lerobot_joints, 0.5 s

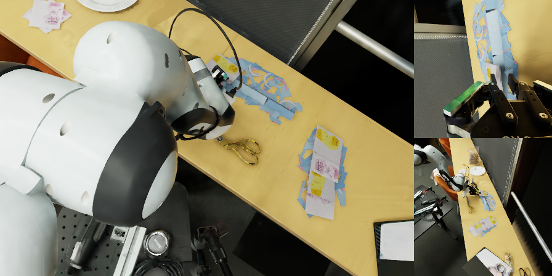R joints -21 47 -9 -101 -143 154 74, 630 -384 43, 54 -63 -55, -36 41 -83, 29. Camera 156 -197 852, 34 -16 -93, -5 -99 15
{"j1.pos": -20.7, "j2.pos": 47.1, "j3.pos": -8.7, "j4.pos": -100.8, "j5.pos": -143.4, "j6.pos": 154.3, "j7.pos": 74.4, "grip.pos": 33}

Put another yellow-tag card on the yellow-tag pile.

{"j1.pos": -21.7, "j2.pos": 50.8, "j3.pos": -9.3, "j4.pos": -94.3, "j5.pos": -141.5, "j6.pos": 158.5, "j7.pos": 72.4, "grip.pos": 32}
